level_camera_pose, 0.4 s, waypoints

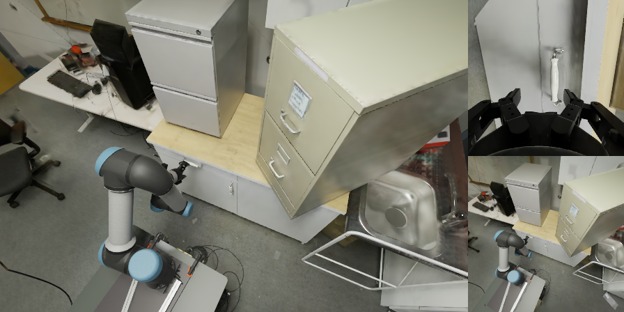R -301 1174 674, 29 70 66, 32 -72 62, 70. Camera 1114, -1 83 55, 100 1 0
R425794419529570566532428562070

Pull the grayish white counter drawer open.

R426799424528568567527427563070
